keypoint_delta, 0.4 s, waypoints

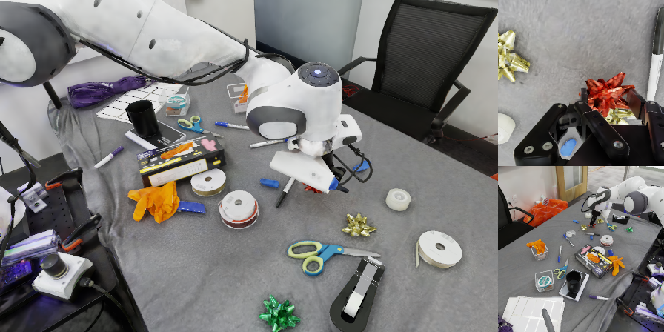R 143 564 538, 12 98 18, -79 -2 61, 55. Camera 611, -4 67 74, 100 6 0

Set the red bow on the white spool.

R384438483473500492561503463
